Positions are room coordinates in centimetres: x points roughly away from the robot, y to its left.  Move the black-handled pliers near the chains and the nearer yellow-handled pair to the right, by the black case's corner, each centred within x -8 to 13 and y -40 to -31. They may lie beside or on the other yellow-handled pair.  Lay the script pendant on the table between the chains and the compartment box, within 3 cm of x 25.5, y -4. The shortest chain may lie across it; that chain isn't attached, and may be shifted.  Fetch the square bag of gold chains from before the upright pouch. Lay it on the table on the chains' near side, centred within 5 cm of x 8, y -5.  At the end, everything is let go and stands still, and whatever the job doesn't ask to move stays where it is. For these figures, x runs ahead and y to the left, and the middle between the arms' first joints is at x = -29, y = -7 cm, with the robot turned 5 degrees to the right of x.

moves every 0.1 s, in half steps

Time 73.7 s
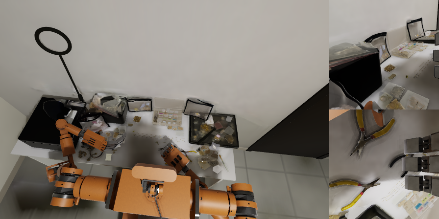C558 R521825340520598509488511401053e612798234 L400802386509534594594467503121e359789316

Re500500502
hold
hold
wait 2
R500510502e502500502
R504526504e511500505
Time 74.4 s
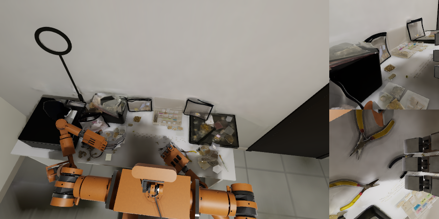C558 R520825340520598509489512401053e612799234 L400802386509534594594467503121e359789316

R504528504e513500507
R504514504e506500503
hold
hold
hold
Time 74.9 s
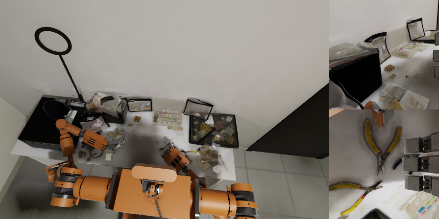C558 R521829340520598508489511401053e614799235 L400802386509534594594467503121e359789316

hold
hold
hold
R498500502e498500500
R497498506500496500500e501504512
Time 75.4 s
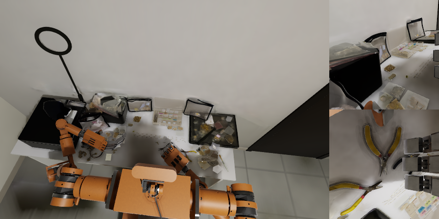C558 R521829341520598509490511401053e614799236 L400802386509534594594467503121e359789316

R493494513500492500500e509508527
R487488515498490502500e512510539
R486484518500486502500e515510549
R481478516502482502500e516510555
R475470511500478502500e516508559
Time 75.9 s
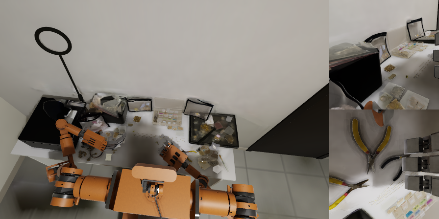C558 R517825344518598511502511401053e617801246 L400802386509534594594467503121e359789316

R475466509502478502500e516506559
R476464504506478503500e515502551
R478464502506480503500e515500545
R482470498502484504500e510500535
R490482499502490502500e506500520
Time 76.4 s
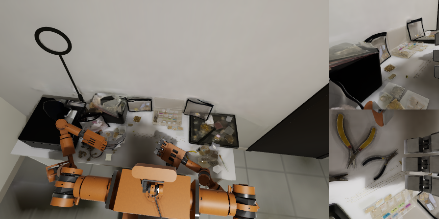C558 R512817345513597518518515403053e620802258 L400802386509534594594467503121e359789316

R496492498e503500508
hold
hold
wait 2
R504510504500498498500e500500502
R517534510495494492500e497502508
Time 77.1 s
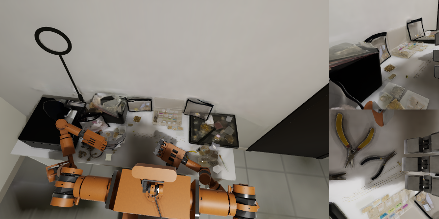C558 R512817345514597518521515404053e620802260 L400802386509534594594467503121e359789316

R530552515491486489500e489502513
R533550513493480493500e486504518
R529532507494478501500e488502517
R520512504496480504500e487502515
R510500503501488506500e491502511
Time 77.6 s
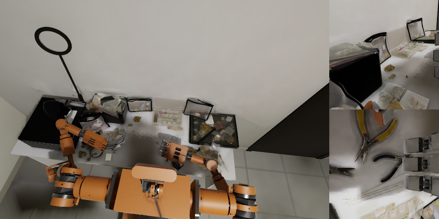C558 R520827349515597518537511408053e618802263 L400802386509534594594467503121e359789316

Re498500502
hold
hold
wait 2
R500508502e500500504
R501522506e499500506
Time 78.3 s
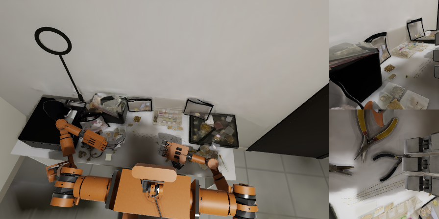C558 R521828349513597518537512408053e617802264 L400802386509534594594467503121e359789316

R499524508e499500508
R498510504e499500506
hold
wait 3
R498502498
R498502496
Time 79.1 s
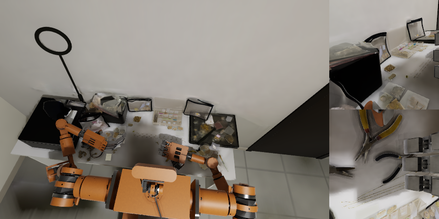C558 R521831350514597518537511408053e617802264 L400802386509534594594467503121e359789316

R498502496
R498502498
R498502498
R498502496
R498502496
R498502498
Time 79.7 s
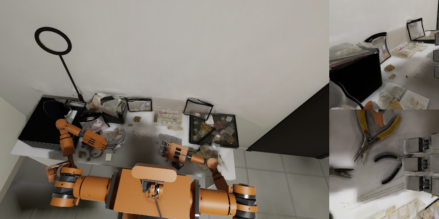C558 R520831350513597518537512408053e617802264 L400802386509534594594467503121e359789316

R498502498
R496502496
R496504496
R498504496
R498502496
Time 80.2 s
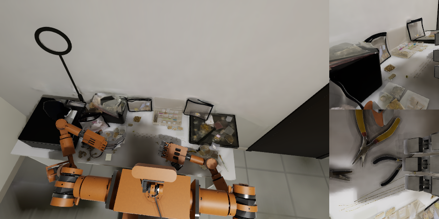C558 R519831349513598518537512408053e617802263 L400802386509534594594467503121e359789316

hold
R498502500
R500504500
R500506500
R500504500
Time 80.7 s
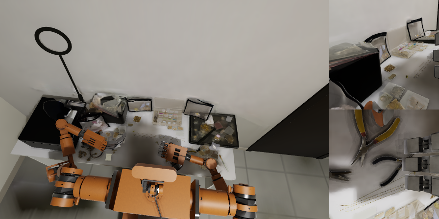C558 R519832349514597519537512408053e616803263 L400802386509534594594467503121e359789316

R500504500
R500506500
R500506500
R500504500
R500504498
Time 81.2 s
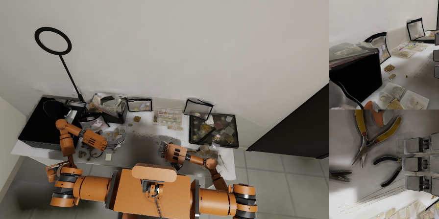C558 R519833349514597519537512408053e616803263 L400802386509534594594467503121e359789316

R500504498
R500506500
R500504500
R500504500
R500506500
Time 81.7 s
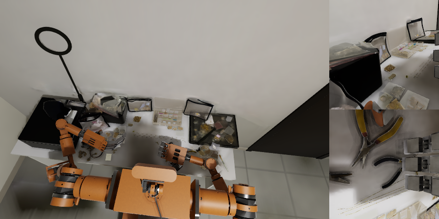C558 R519834349514597519537512408053e616803263 L400802386509534594594467503121e359789316

R500504500
R500504498
R500504500
R500504500
R500504500
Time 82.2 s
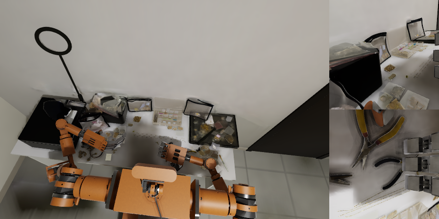C558 R519835349513597519537512408053e616803263 L400802386509534594594467503121e359789316

R500506500
R500506498
R500500500
hold
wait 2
R504504500496500498489
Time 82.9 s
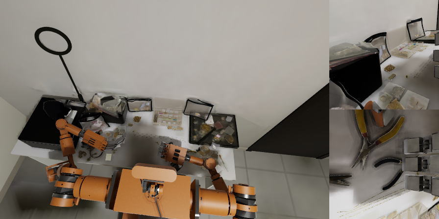C558 R518835349513598518537512408046e615803263 L400802386509534594594467503121e359789316

R506506499494502497489
R508506501491502495491
R508506499487502495488
R510508503487504495493
R510506503487504495490
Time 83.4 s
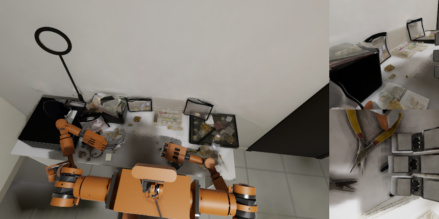C558 R520838348517598506536500407020e616803264 L400802386509534594594467503121e359789316

R508504503492502497500
R506502501
R509502491498510498500
R512500483498522500500
R516502480500526500500
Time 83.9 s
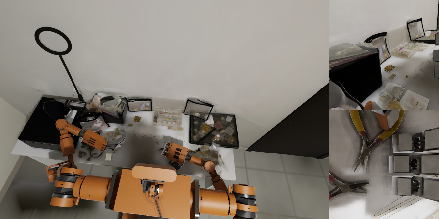C558 R523838347519598501525497403020e616802259 L400802386509534594594467503121e359789316

R514502477500526500500
R516502478500526500500
R516502480500524500500
R509502487500514500500
R509500491500514500500
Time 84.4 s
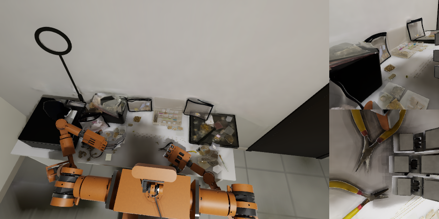C558 R526838342518598498506497400020e614800242 L400802386509534594594467503121e359789316

R513500489500518500500
R513502491500516500500
R511500493500514500500
R511500493500514500500
R512500495498514500500
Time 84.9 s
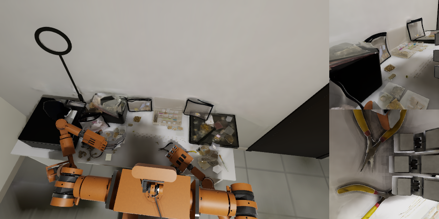C558 R529838340518598495493496400020e610798232 L400802386509534594594467503121e359789316

R510500495498512500500
R510500495500510500500
R510500495500508500500
R508500497500508500500
R508500497500508500500
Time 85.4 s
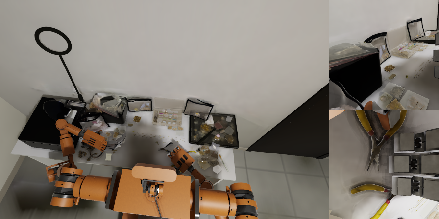C558 R532838339517598493484496401020e606796226 L400802386509534594594467503121e359789316

R508502497500508500500
R506500497500508500500
R504500498e484494485
R504500498500504500500
R504500498
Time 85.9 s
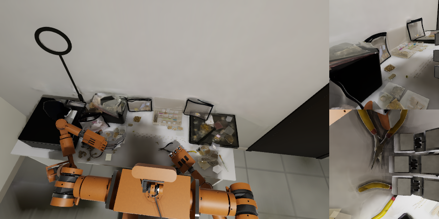C558 R533838338517598493479496402020e603794222 L400802386509534594594467503121e359789316

R504500498500504500500
R504500500500506500500
R504500498
R506500497500504500500
R506500497500506500500
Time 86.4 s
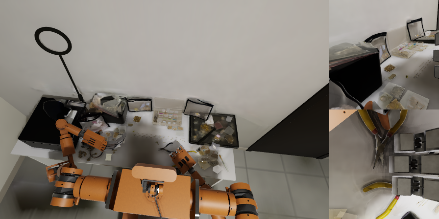C558 R534838338516598492475496403020e602793220 L400802386509534594594467503121e359789316

R504500500
R504500500500506500500
R504500498500506500500
R504500498
R504500500500502500500
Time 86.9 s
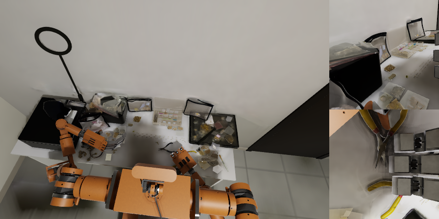C558 R535838337516598491471496404020e600792218 L400802386509534594594467503121e359789316

hold
hold
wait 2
R508500501500510500500
R516500502500520500500
R518500502500524500500
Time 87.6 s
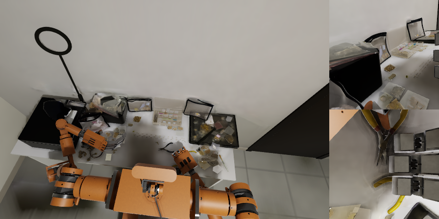C558 R538838338515598490462496408020e596790215 L400802386509534594594467503121e359789316

R518500502500524500500
R519500504500522500500
R519500504500522500500
R518500502498520502500
R518500500498518502500
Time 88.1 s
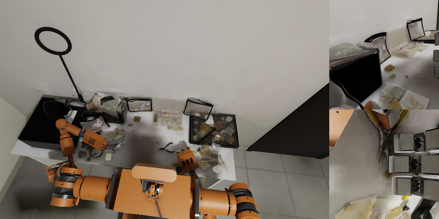C558 R543838339513598487445496417020e588785210 L400802386509534594594467503121e359789316

R522500502500518500500
R526500503500518500500
R518500502500512500500
R518500500500508500500
R524500500500506500500
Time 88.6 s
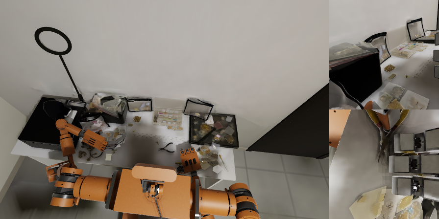C558 R549838339511598485435496424020e585784208 L400802386509534594594467503121e359789316

R522500500500506500500
R522500500
R520500500500504500500
R518502502
R514500501500502500500
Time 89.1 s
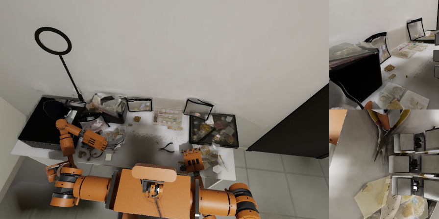C558 R554838340510598485432496426020e587783207 L400802386509534594594467503121e359789316

R514500501
R512500501
R512500501
R510500501
R510500501500502500500
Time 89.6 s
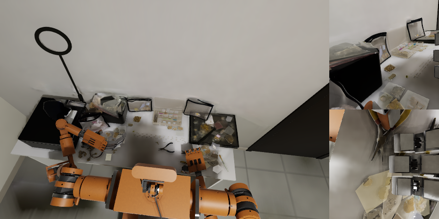C558 R557838340510598485432496427020e588783207 L400802386509534594594467503121e359789316

R510500499
R506500499
R506502499
R506500501
R506500501
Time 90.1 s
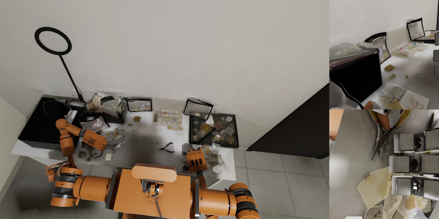C558 R559838340510598485431496427020e589783207 L400802386509534594594467503121e359789316

R504500500
R504500500
R504500500
R506500501
R506500501
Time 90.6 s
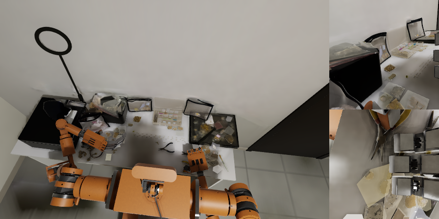C558 R560838340510598485431496427020e590783207 L400802386509534594594467503121e359789316

R504500500
R504500500
R504500502
R504500500
R504500500
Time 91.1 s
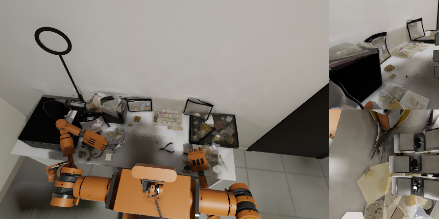C558 R561838340510598485431496427020e591783207 L400802386509534594594467503121e359789316

hold
hold
hold
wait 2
R500498500509498493500
R500494500517496484500
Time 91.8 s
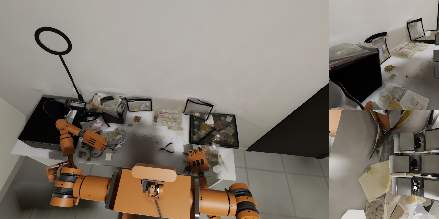C558 R562838340514598489431501427020e597784208 L400802386509534594594467503121e359789316

R506494501518496482500
R508494501519494484500
R504496500511496491500
R506498501e504500502
R506500501
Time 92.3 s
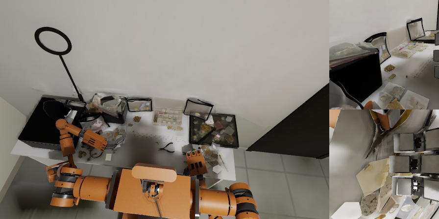C558 R563837340523597500435515426021e610786211 L400802386509534594594467503121e359789316

R506500501
R504500500502500498500
R504500500
R504500500
R504498500
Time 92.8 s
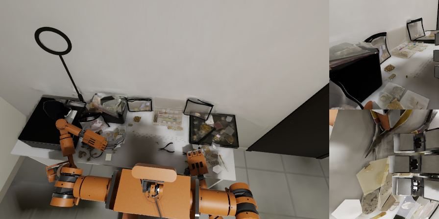C558 R564837340524597500434516426020e610786211 L400802386509534594594467503121e359789316

R504500500
R504500500
hold
hold
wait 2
R494494501500500500505
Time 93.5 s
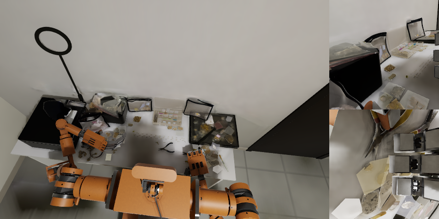C558 R565837340524597500435516426023e610785211 L400802386509534594594467503121e359789316

R488488501500500500505
R490480499500500500510
R494470499500500500511
R494460503500500500534
R492454505502498498532
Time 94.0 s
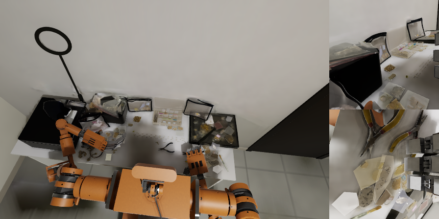C558 R563830340525597501435517426063e605784208 L400802386509534594594467503121e359789316

R489458509504498498527
R487464509504500498516
R493478507502500498505e471496493
R498494500
hold
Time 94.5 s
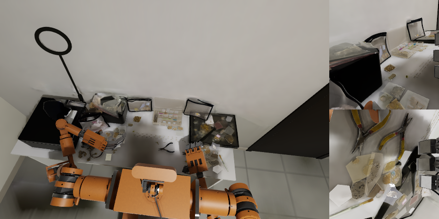C558 R561823342527596503436520426085e600783206 L400802386509534594594467503121e359789316

hold
hold
R505504510504500498493
R512506519508498495493
R517506524507498493484
R517506524507498493482
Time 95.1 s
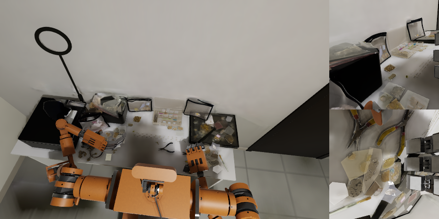C558 R564824345530595507437525426059e604785210 L400802386509534594594467503121e359789316

R517506524507498493500
R518508522507498491500
R516506521507498493500
R514506521506498495492
R514508523506500495492e508512519
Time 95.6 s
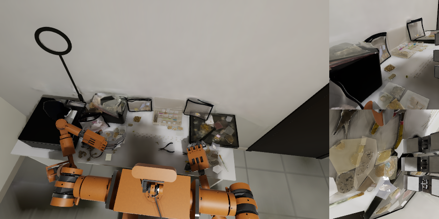C558 R568826351535593513440533427051e611789216 L400802386509534594594467503121e359789316

R514508523504500496500e506512518
R514506523504500496500
R510506517
R510510517
R510512519
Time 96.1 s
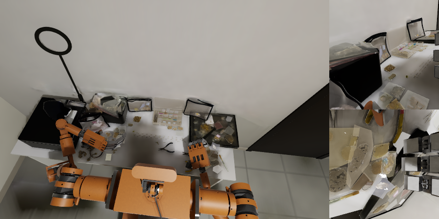C558 R571829356537592515441536428051e613792221 L400802386509534594594467503121e359789316

R510512521
R505506514
R503510506
R503518506
R502516504
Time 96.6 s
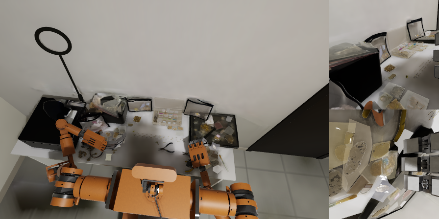C558 R572832359537592515441535428051e615793224 L400802386509534594594467503121e359789316

R502510502
R496506496
R493506493
R486504485
R484500481
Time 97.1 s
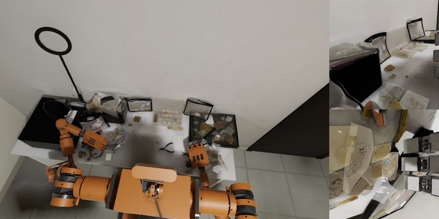C558 R571833357537591516441536428051e615793224 L400802386509534594594467503121e359789316

R482500484
R481500488
R481500492
R481500496
R484500504
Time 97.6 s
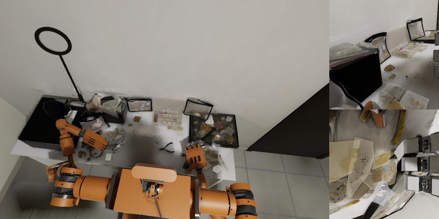C558 R566833355538591516441537428051e612793223 L400802386509534594594467503121e359789316

R485502510
R487502511
R492500505
R495500507
R495502511
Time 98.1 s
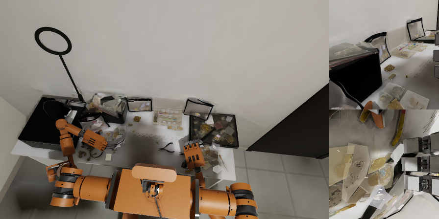C558 R563833357537592515441536428051e609795224 L400802386509534594594467503121e359789316

R495500511
R495500509
R495500507
R497502506
R497502506
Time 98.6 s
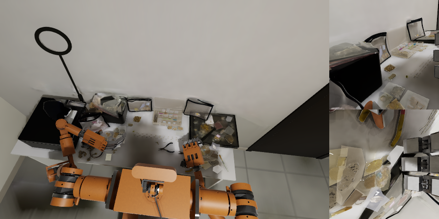C558 R562833359537592516441536428051e607796226 L400802386509534594594467503121e359789316

R497500506
R499500506
R499500506
R498502504
R498502504
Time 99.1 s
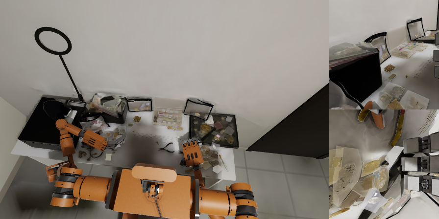C558 R561833361537592516441536428051e606796227 L400802386509534594594467503121e359789316

R498500504
R498500504
R498502504
R498502504
R498500504
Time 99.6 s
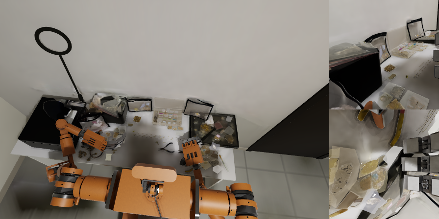C558 R561833362537592515441536428051e606797228 L400802386509534594594467503121e359789316

R498500504
R498502504
R498502504
hold
hold
